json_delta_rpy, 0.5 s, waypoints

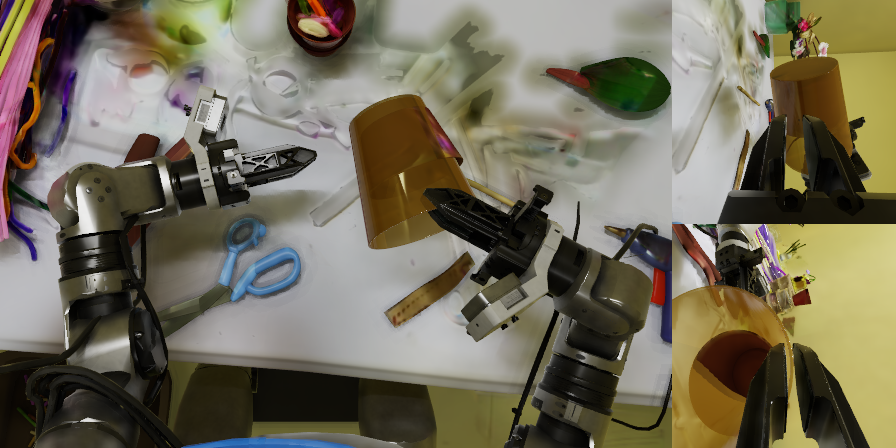R 235 -119 192, 49 87 -9, 35 -10 93, 6. L 292 -7 113, 24 -97 -5, -4 -6 100, 12. Camera 147 -2 704, 13 -6 -99, -1 -100 6

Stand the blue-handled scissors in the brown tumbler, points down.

{"right": {"position": {"x": 40.5, "y": 27.3, "z": -0.5}, "rotation": {"roll": -0.5, "pitch": 28.6, "yaw": -13.2}, "grip": 0.00}, "left": {"position": {"x": -43.6, "y": 31.0, "z": -16.3}, "rotation": {"roll": 29.2, "pitch": -14.8, "yaw": -15.8}, "grip": 0.45}}
